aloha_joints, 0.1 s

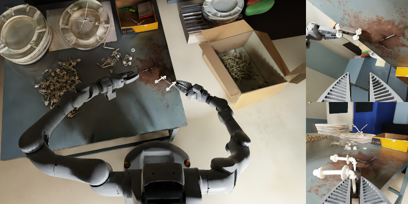R joints -20 -43 -62 -49 52 31 41, 627 -135 51, 59 77 -25, 80 -59 5, 16. L joints -39 80 110 -109 86 -14 19, 599 133 241, 52 -72 -46, 63 69 -36, 36. Camera 4 30 1389, 34 0 -94, -2 -100 0
[-0.676, 1.396, 1.922, -1.900, 1.495, -0.238, 0.326, 0.30, -0.346, -0.747, -1.081, -0.854, 0.915, 0.544, 0.715, 0.13]

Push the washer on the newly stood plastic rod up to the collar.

[-0.676, 1.396, 1.922, -1.900, 1.495, -0.238, 0.326, 0.31, -0.348, -0.743, -1.082, -0.847, 0.914, 0.549, 0.716, 0.17]
